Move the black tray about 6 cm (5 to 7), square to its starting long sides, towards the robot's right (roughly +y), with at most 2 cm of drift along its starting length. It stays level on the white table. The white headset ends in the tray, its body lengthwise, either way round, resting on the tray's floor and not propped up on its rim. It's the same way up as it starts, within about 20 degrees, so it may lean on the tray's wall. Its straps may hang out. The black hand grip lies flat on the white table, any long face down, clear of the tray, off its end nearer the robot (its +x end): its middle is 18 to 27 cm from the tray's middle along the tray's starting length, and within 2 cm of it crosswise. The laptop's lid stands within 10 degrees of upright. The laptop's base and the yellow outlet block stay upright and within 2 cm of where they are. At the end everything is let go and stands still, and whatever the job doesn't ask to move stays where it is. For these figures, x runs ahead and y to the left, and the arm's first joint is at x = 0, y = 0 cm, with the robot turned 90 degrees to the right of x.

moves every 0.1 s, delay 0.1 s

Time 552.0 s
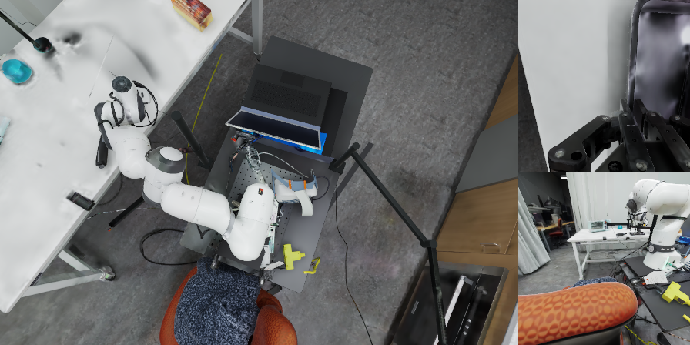C575 R339816413472594519422466552010e417721304

R501498499500500500492
R511498492500500500492
R519498487500500500492
R524498483
R520498483
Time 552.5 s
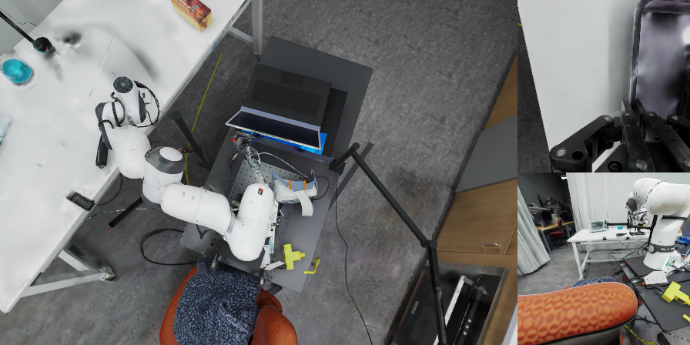C575 R341816413472594519421466551008e417719303

R518498483
R516498485
R515498487
R513498489
R512498490
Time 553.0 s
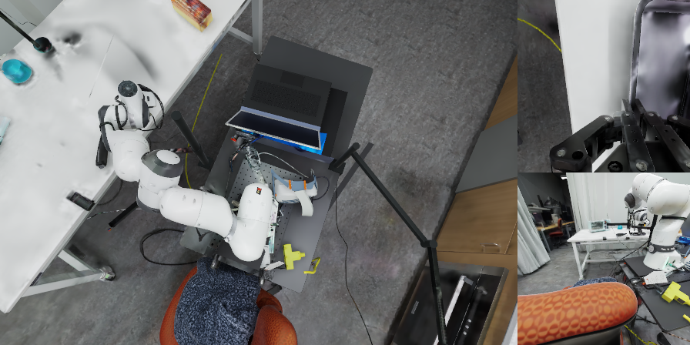C575 R347816408473594519420467551008e416713298

R511497492
R511497493
R510497493
R508497495500502503492
R505497497500502503492
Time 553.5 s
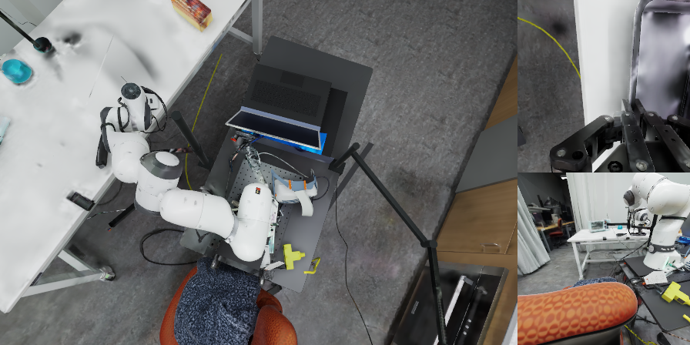C575 R351816405473595518420468551008e417710296

R503497499500502502492
R502497501
R502497501
R501497501
R501497502
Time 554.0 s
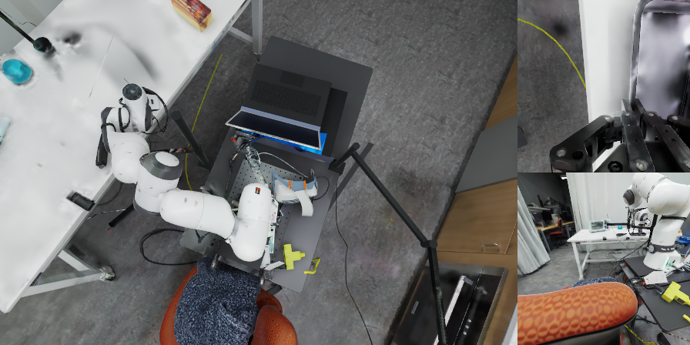C575 R351816404473595518421467551008e417709295

R501497502
R501497502
R501497502
R500497503
R499498503
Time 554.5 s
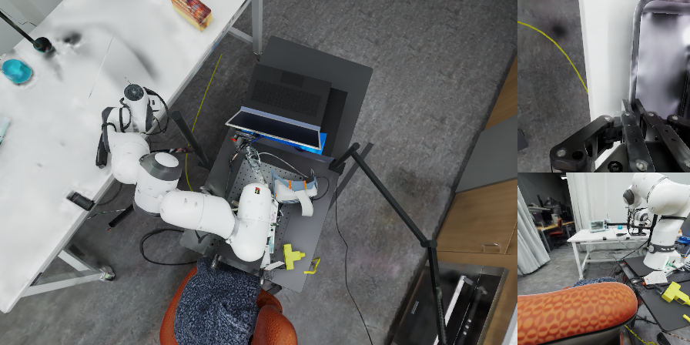C575 R352816404472594518422467553008e417709295

R498498502
R498499502
R498499501
R498500501
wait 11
R500501501500500500528
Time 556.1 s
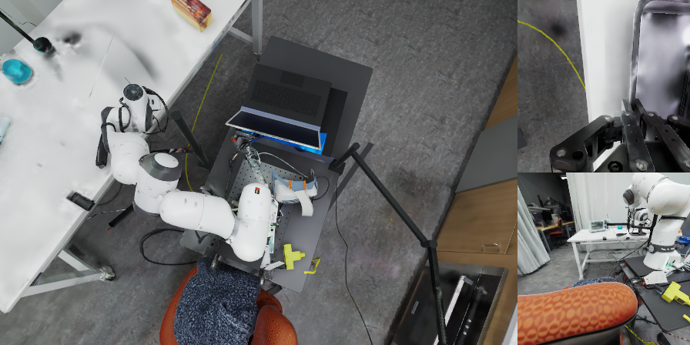C575 R352815404472594519422466552008e417709294

R500501501500500500528
R503493499500500500527
R506485497500500500518
R509479495500500500508
R511473490
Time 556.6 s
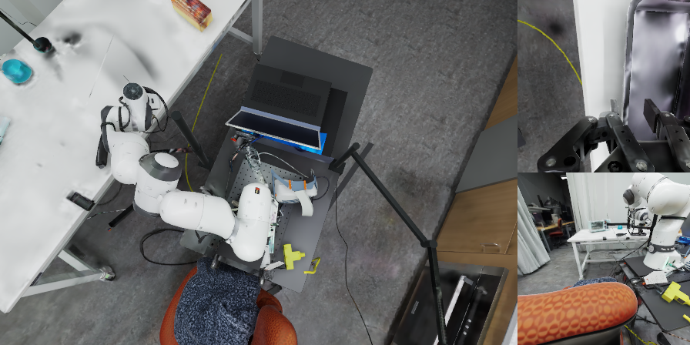C575 R351813406471594520422465552036e417708294

R513455486497494500513
R516440483495488499513
R518426480493483499524
R519419479491480499515
R520417477491479499526
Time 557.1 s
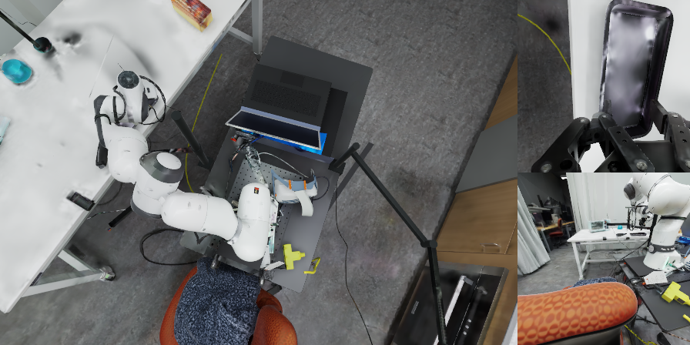C575 R352794408468593518417463543053e421699293

R520420477491479499518
R519423478491479498523
R518424480491479498514
R514448485493485498513
R511472488495491497500
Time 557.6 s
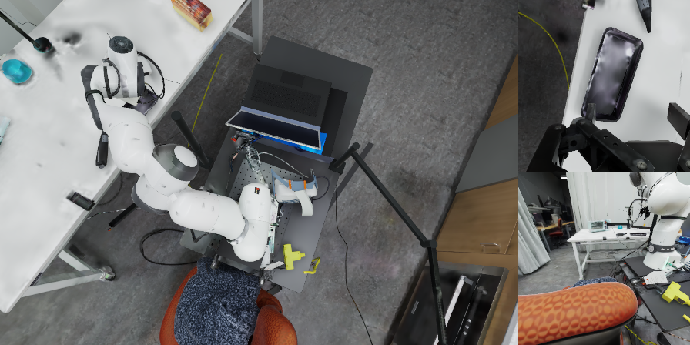C575 R356763404464593504410464524086e431684294

R509495490496495496500
R507507490497497495500
R506510490497498495500
R506509492497498495500
R506507494498499496500
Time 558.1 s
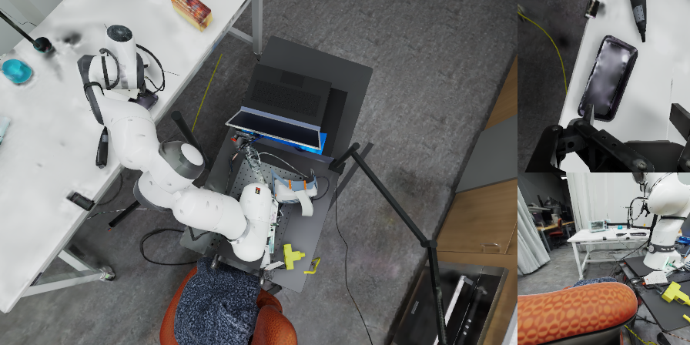C575 R357757403464593500409465519088e434681295

R504504497499500497500
R502502499
hold
hold
hold
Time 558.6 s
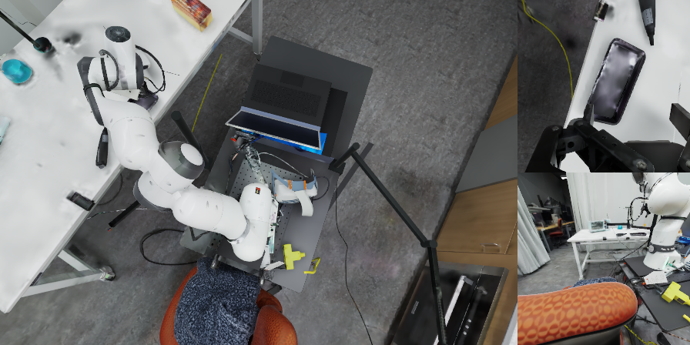C575 R359759401467594498407468518088e434681295

hold
R503498502e502499502
R514496504498501500500e507494503
R531491508497503500500e516488506
R551486511495504501500e528479509
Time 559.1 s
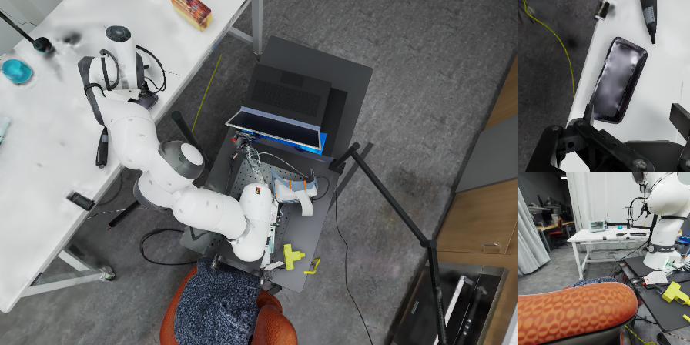C575 R361759402468595499407469520088e435681296

R570479510493505502500e542468509
R586474503491506504500e556459507
R599471494489506505500e570452502
R608470481488505506500e581449495
R613471468488503507500e591449486
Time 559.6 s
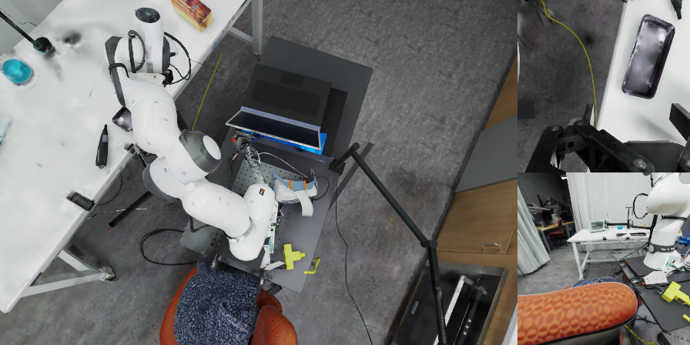C575 R390753412472596495408474530088e448673301

R614472455488502508500e599451476
R612474442490499508500e605456464
R609475431492497508500e607463451
R605477421494495507500e607471437
R599480413497494506500e603480424
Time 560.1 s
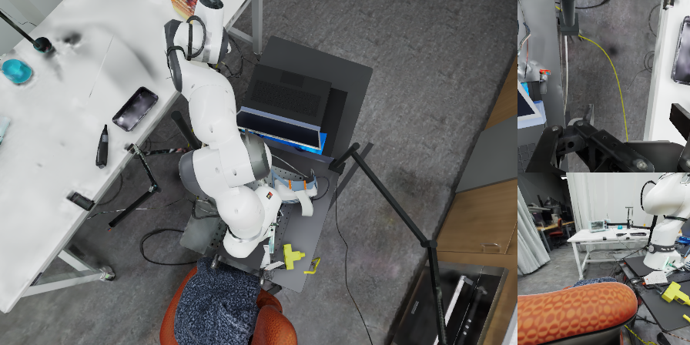C575 R438743403471594485410479539088e478659295

R592485407499493505500e597491413
R583491404502492503500e589502404
R576497403504491501500e577513397
R568502406507491499500e565523393
R560507410508491496500e552531393
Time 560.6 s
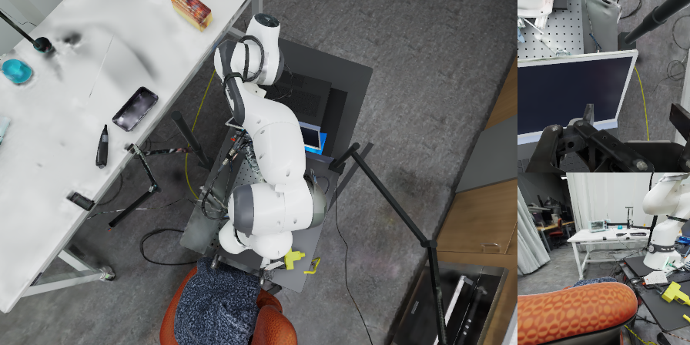C575 R479736376475595482408483536088e507656270

R553511416509492494500e539539395
R546515423510493493500e527544401
R539517431510494492500e517547408
R532519439509494491500e509547418
R525519448508494492500e503545430
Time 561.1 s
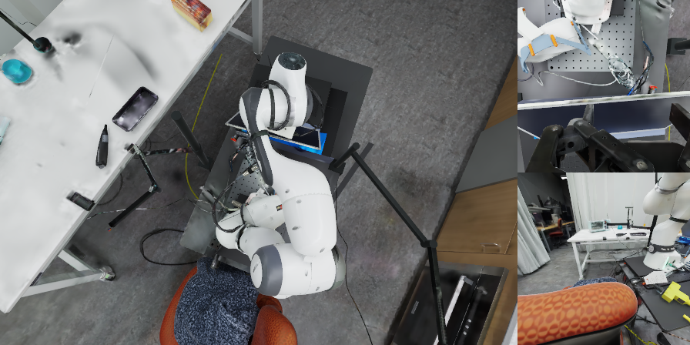C575 R505736350490599490405494531088e518666238

R517519458507495493500e500541442
R510518468505495495500e499535456
R502516477504495497500e500526469
R495515486502494500500e502518481
R491513491501494501500
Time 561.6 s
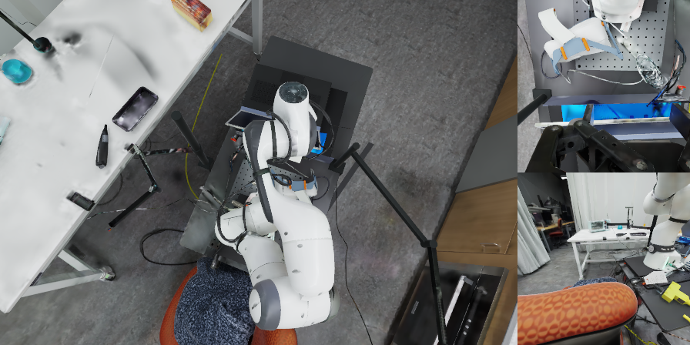C575 R515738338501600497405502532088e517677221

R490512494500494502500
R490512496499495502500
R490512496499495502500
R490512496499495502500
R491510497500495502500
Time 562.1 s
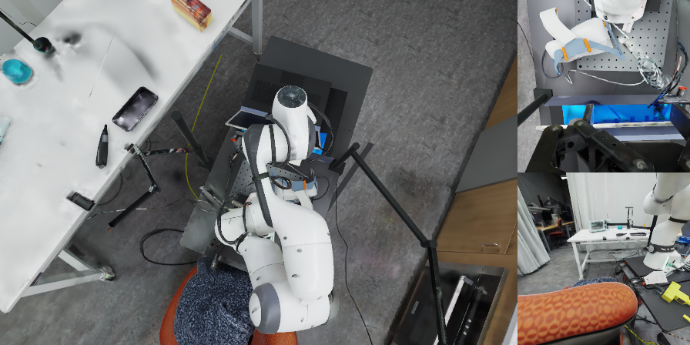C575 R515739337502600497405503531088e517679219

R493506499501496502500
R494502502501498502500
R496500503
R496499504
R497500504
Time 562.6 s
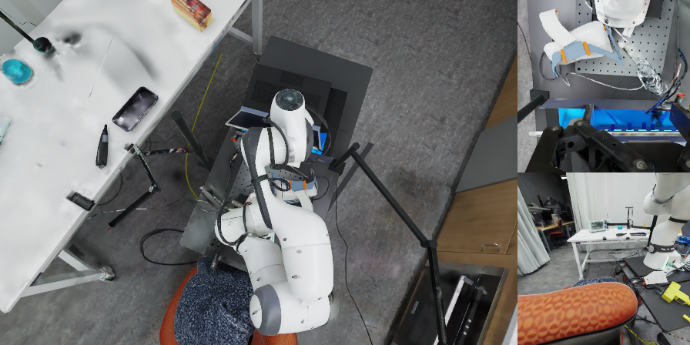C575 R513741335502600497404502527088e517680218

R497500503
R497500502
R498500501
hold
hold
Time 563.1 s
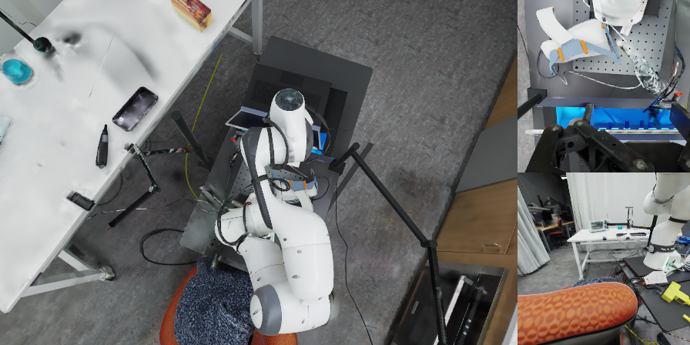C575 R513741336501600498404501527088e518680218

hold
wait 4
R502514505501500500500
R504529508
R505541510502500500500
R510541518
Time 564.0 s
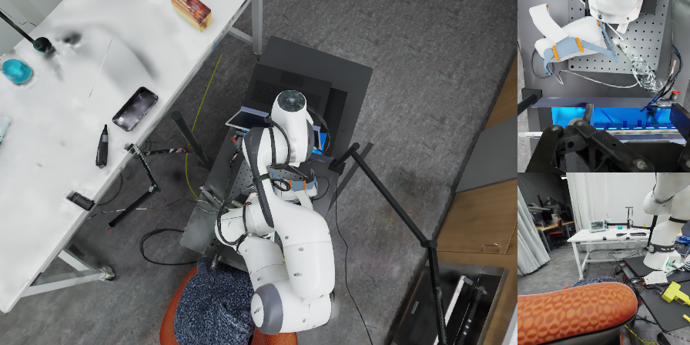C575 R512745338498600499404498527088e518679219

R515536526501499497500
R518518533500499496500
R519502537499499496500
R520488539499498496500
R522479541499498496500
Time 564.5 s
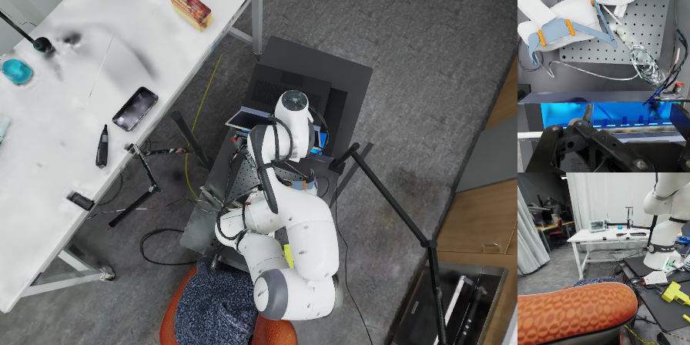C575 R514754347496600501404496528088e519674227

R523475546500500496500
R524474550500501497500
R524476552500501497500
R525478554500501497500
R525481555499500496500
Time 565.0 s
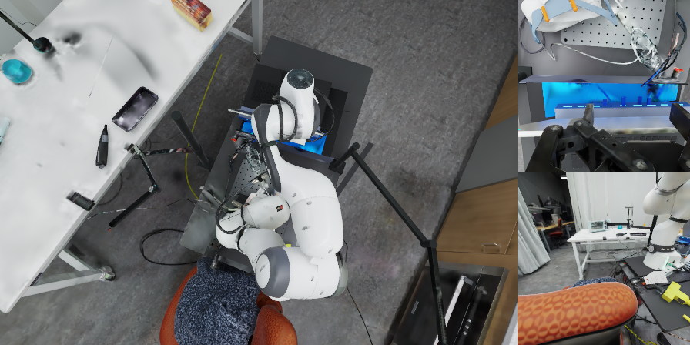C575 R517747359496600500404496526088e520667239

R525483556500500496500
R525487557500500496500
R525489557500501496500
R524491557500501496500
R524492557500500496500
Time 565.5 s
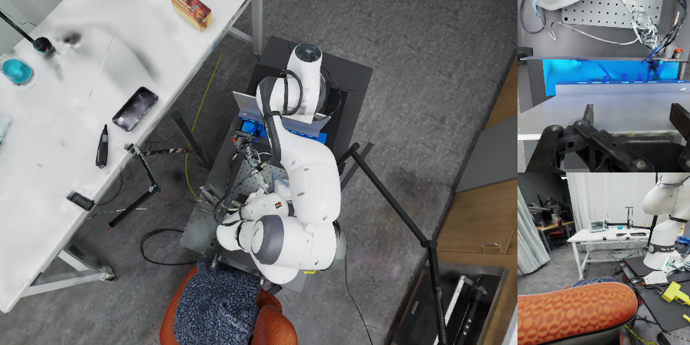C575 R522743374496600500404497527088e517660255

R521494549500500496500
R519496541501500496500
R511499514501499496500
R503500491501499496500
R497501472
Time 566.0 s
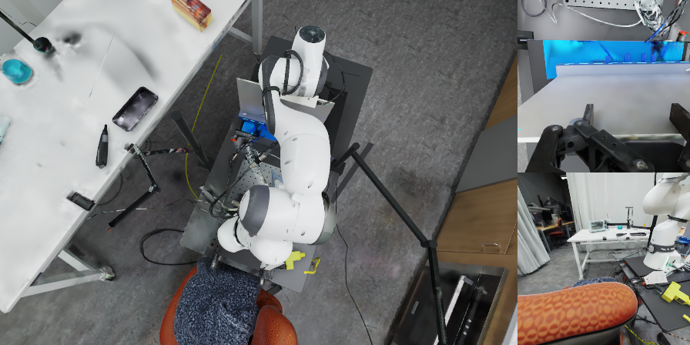C575 R526743386498600499404498527088e512657268

R496501468
R494505458501495500500
R493508452501492501500
R493512446500489502500
R494509454500490501500
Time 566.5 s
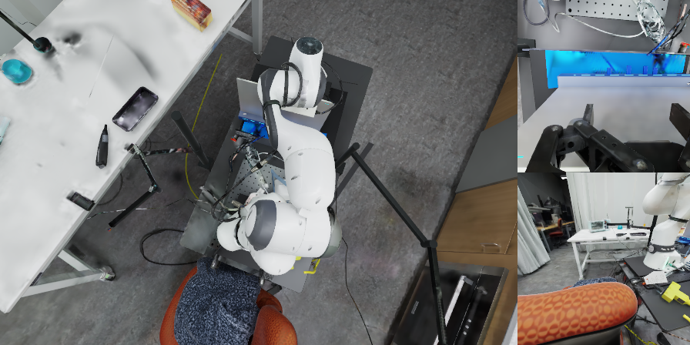C575 R524745377498600498403498524088e515659260

R497513453499484502500
R500517453498478503500
R502514461498481502500
R505517463497479503500
R507520464497477503500
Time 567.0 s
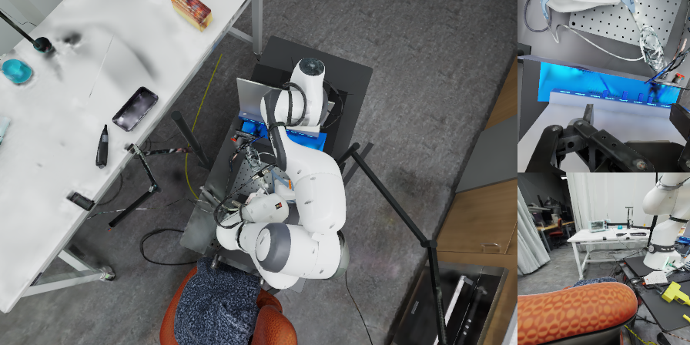C575 R523751364493600496400493507088e521663248

R508524462496473504500
R508526461496471505500
R508526461496470505500
R507526462496469506500
R506525463496469506500
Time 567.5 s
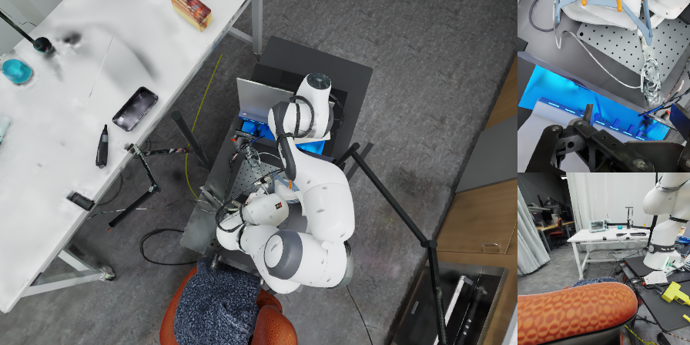C575 R525761353489599489404486477088e525667244

R506525464497469506500
R506525464497469506500
R506525465497470506500
R506525465496470506500
R507525465496469506500
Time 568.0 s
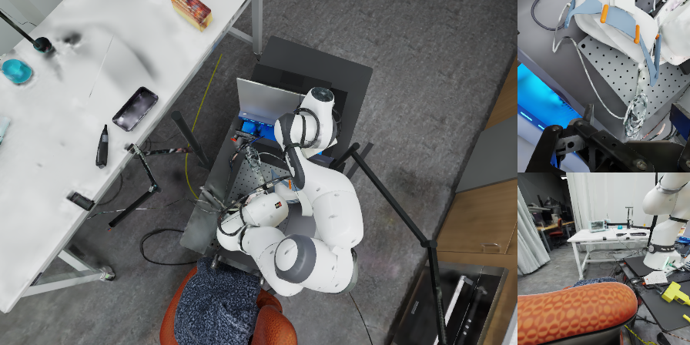C575 R528771342486597479419477446088e530671241

R507526466496469506500
R508526466497469506500
R508526466497470506500
R508525467497470506500
R507523469497471506500
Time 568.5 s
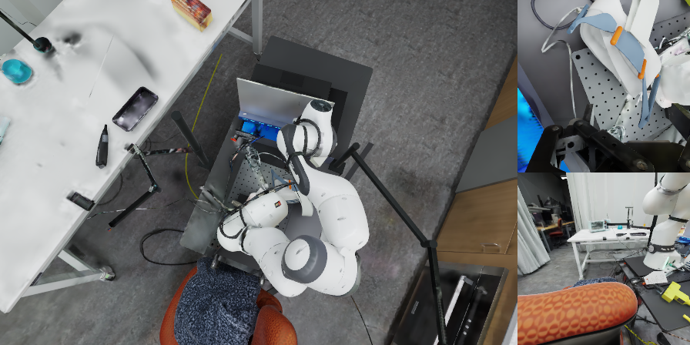C575 R530782331487594469445468423088e534674240

R507520472497474505500
R506517477498478504500
R505510484498484503500
R505508486499486502500
R506507487499487502500e512516490
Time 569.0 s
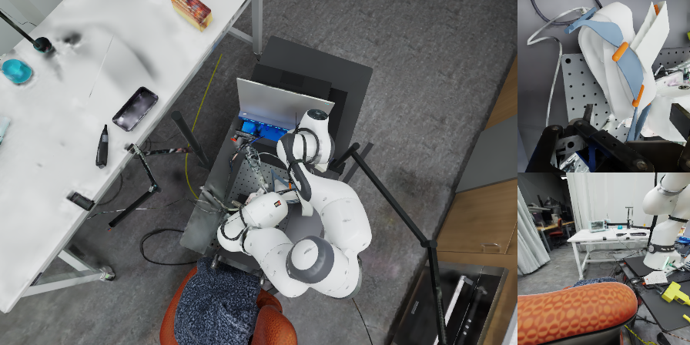C575 R531790323489592463468462413088e537676239

R506507487499488501500
R506506488499489501500
R505506489499490501500
R505505489499490501500
R506506489499490501500
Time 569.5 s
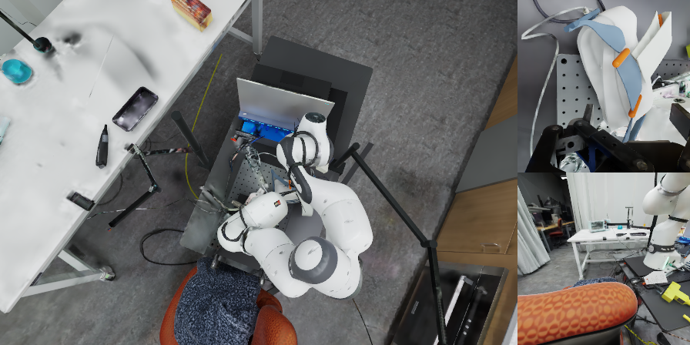C575 R532792320491592461478460411088e538678238

R505504491499492501500
R505502493500494500500
R505500495500496500500
R505499496500496499500
R505499496500497499500
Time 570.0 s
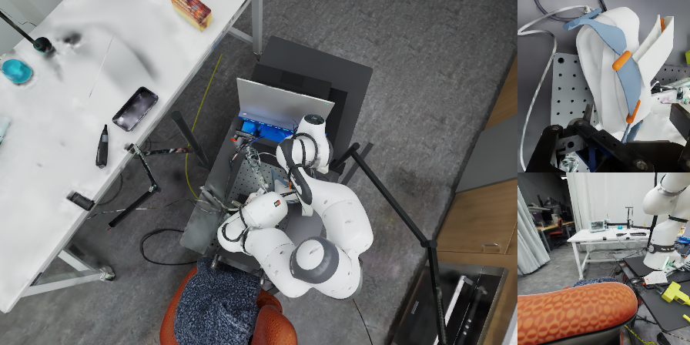C575 R532794318492591460483459410088e538678238

R505499496500497499500
R503499497
R501499498
hold
hold
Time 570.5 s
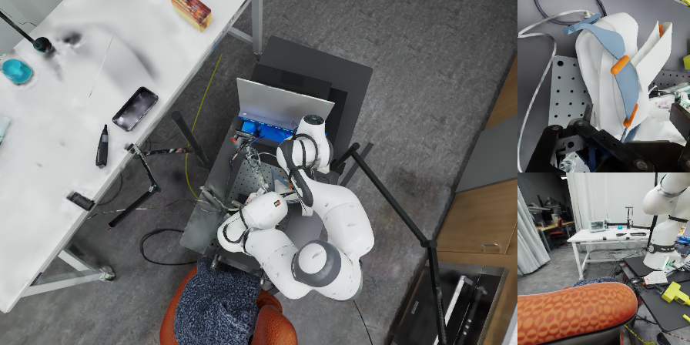C575 R533794317494591460485459410088e540680237

hold
hold
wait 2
R502506497
R502512495500499500500
R501520492
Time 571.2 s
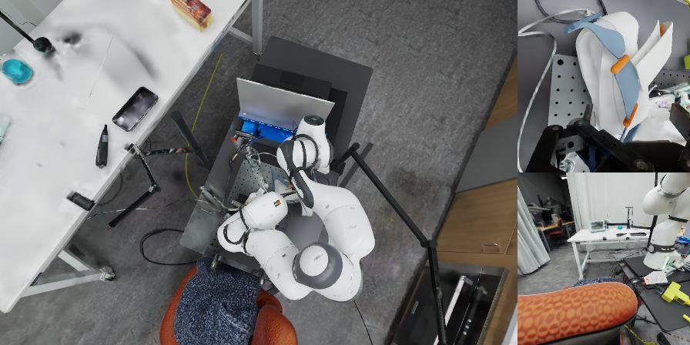C575 R533794317494591460486459410088e540682236

R500525491
R498527493
R498527494
R499519498
R499517498
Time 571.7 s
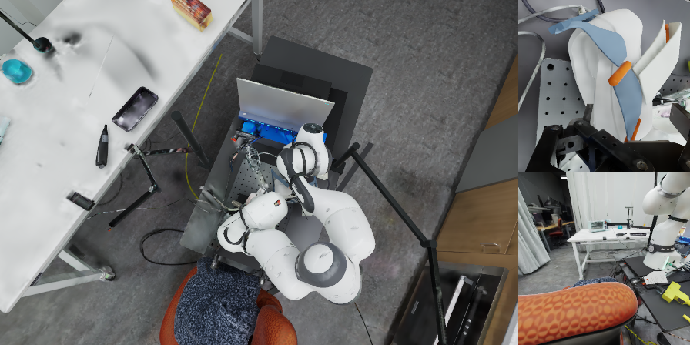C575 R533802312493591459487458410088e541683235

R500515499
R501513500e502496508
R501513499e502497508
R501512501
R500512500
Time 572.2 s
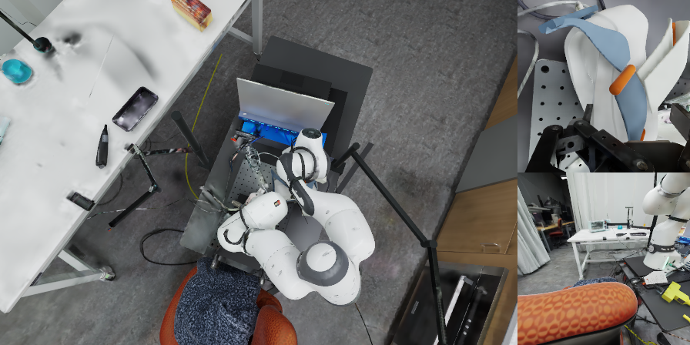C575 R533806310493591459488459410088e542684235

R499510501
R499510501
R499510501
R500510501
R500507502
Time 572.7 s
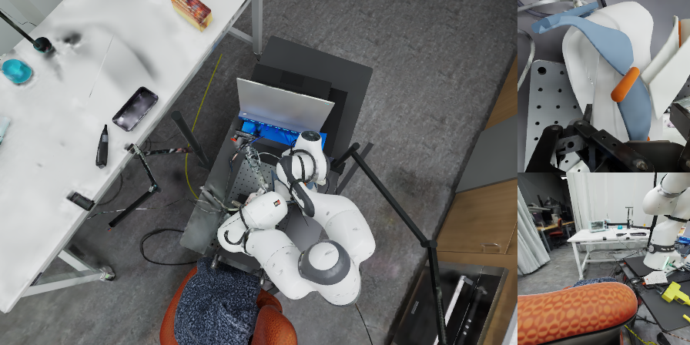C575 R532809309493591459489459410088e543684235

R501505503e502497508
R501504504e502497508
R501503504
R501503504
R501502504
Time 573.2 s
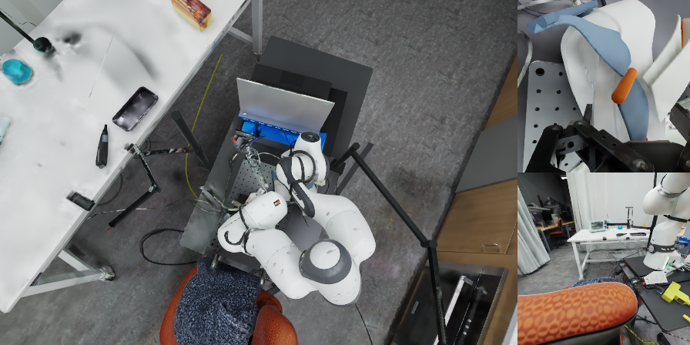C575 R532810309493591459488459410088e543685235

R501502503
R502501501
R502500500
R502500500
hold
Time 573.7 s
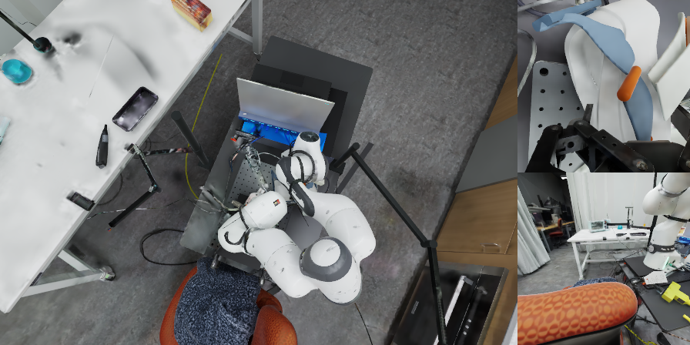C575 R532811310494591460487460410088e543684236

hold
hold
hold
hold
R500499500500500500460
R500499500500500500460
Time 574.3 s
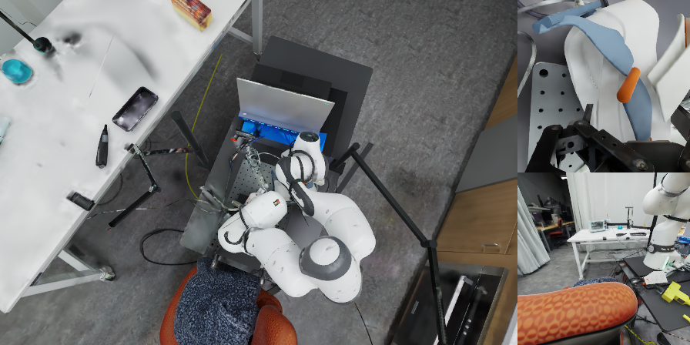C575 R532811310494591460487459410087e543684237

R500499500500500500460
R500499501500500500460
R500499501500500500460
R500499501500500500460
hold
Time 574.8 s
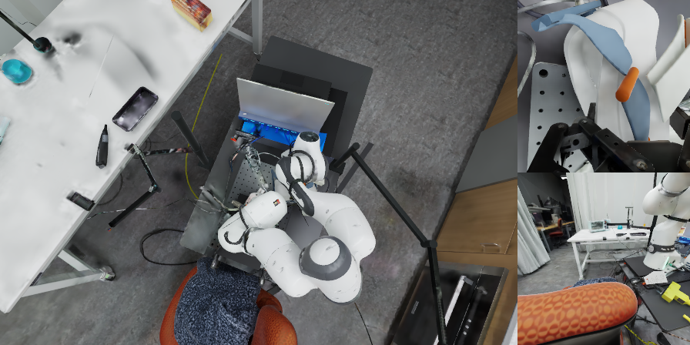C575 R532811310494591460487459410081e543683236

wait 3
R500492501
R500485501
R500467500
R500451498
R490440508499506502490
R480435519499511503490
R472434530499515503490
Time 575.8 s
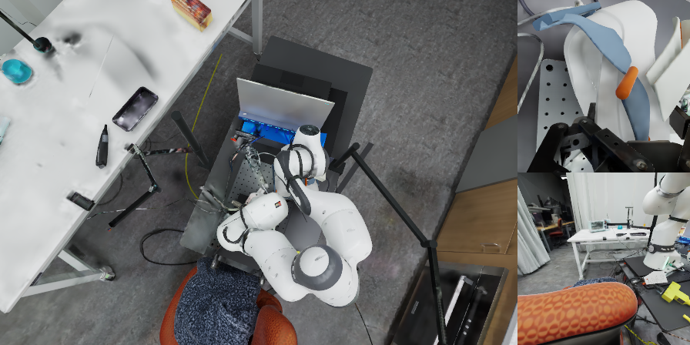C575 R532799313495592461483460410081e539682234

R469433536498517502490
R468432538497518502490e511498518
R468431538497518501490e510495522
R468430538497519502490
R469430538497519502490
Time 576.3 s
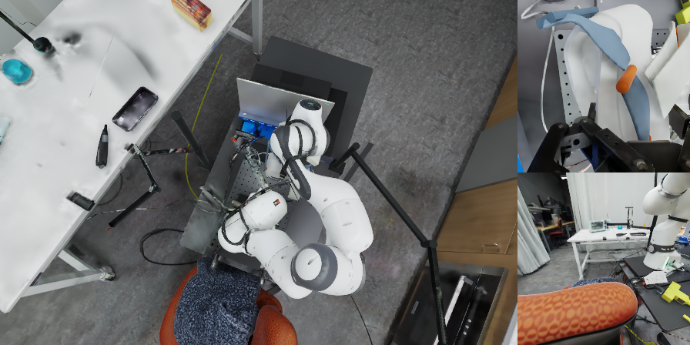C575 R520777328485592464465461415080e540679239

R470430537496519502490
R471430537495518501490
R471430537495518500490
R471430538495518500490
R470430539495518500490
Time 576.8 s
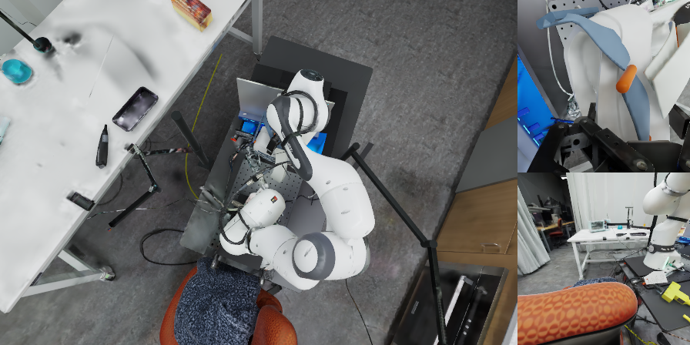C575 R507754344475592469446460426080e540675248

R470430539495518500490
R470429539495518500490
R470429539495518500490
R470429540495518500490
R470429540495518500490
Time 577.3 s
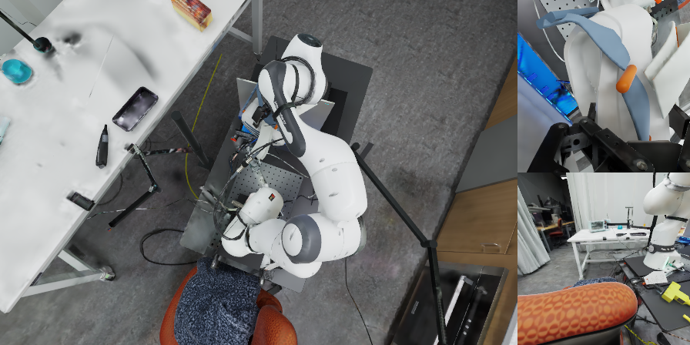C575 R496732360467591475430459442080e533667259

R469429540495518499490
R469429540495518499490
R468429541495518499490
R468429542496518499490
R478448529496512499490
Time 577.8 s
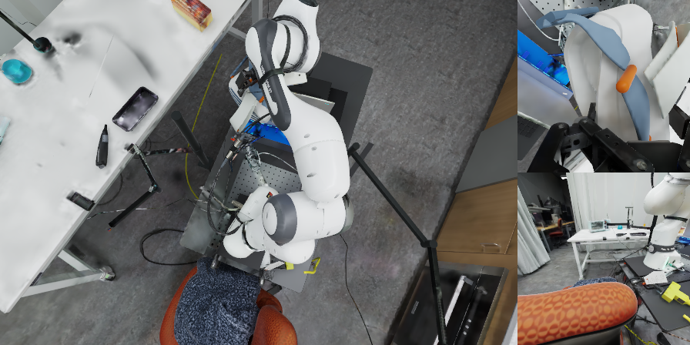C575 R484709376461590482419457461080e523661270

R488466517497507499490
R496482505497503500490
R500488499497501501490
R501490495497500502490
R499489495497500503490
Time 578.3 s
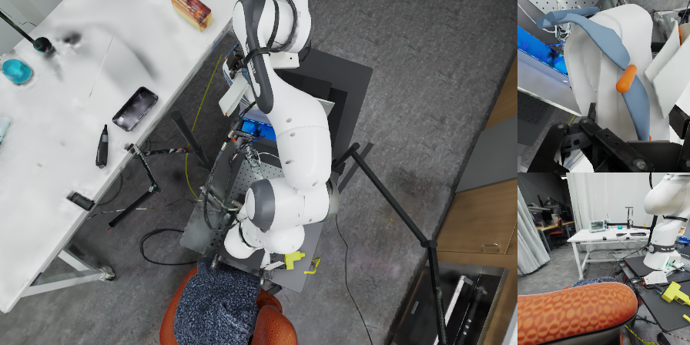C575 R480701383462591484415459468080e514658277

R498491496498500502490
R498494498
R498498500
hold
hold
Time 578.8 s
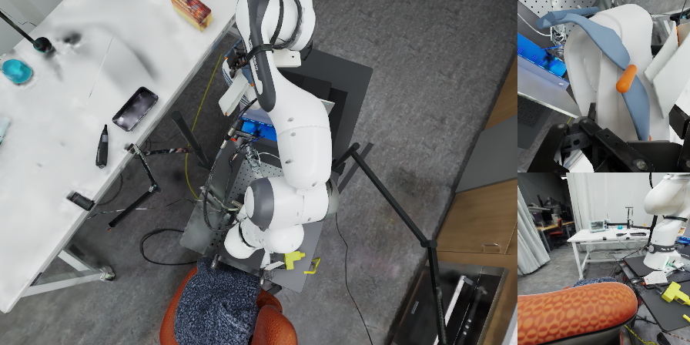C575 R480698381460590482416456469080e514657277

hold
hold
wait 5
R496500502e500500500
R485501509500503500490e493498504
R467503521500507498490e481496511
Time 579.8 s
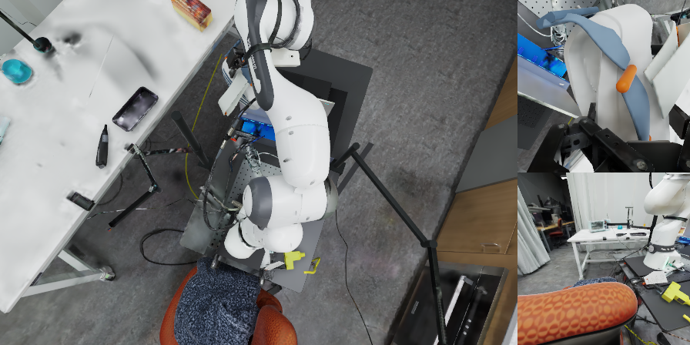C575 R479698382460590482415457469080e512657278

R445507537501512496490e466494520
R423514552502517494490e449493528
R404523563502521492490e433495534
R389534568502525491490e418499538
R420530553502519492490e434501529
